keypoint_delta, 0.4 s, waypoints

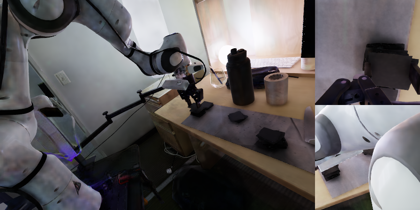R 34 396 684, -2 100 0, -66 -1 75, 51. Camera 457, -18 42 89, 92 38 0

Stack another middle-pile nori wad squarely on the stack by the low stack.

R504514502478499531529500470
